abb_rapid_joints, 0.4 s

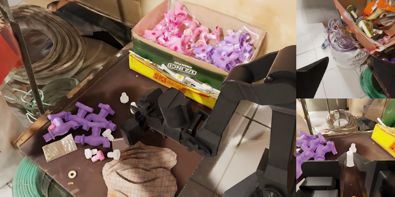R joints 27 106 20 65 13 6, 365 -165 48, 91 21 -35, 22 -97 -1, 10. L joints 0 70 75 -44 1 -1, 352 308 297, 78 -1 -63, 0 -100 2, 86. Camera -49 43 655, 54 -32 -78, -51 -86 0
T_ROB_R: MoveAbsJ [27.1,106.1,20.2,64.6,13.2,5.8], vmax, fine, tool0;
T_ROB_R: g_MoveTo 10.0;
T_ROB_L: MoveAbsJ [0.1,69.6,74.5,-43.9,1.0,-0.5], vmax, fine, tool0;
T_ROB_L: g_MoveTo 85.9;

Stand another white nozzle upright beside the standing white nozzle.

T_ROB_R: MoveAbsJ [26.8,116.3,20.1,76.3,13.5,4.1], vmax, fine, tool0;
T_ROB_R: g_MoveTo 4.6;
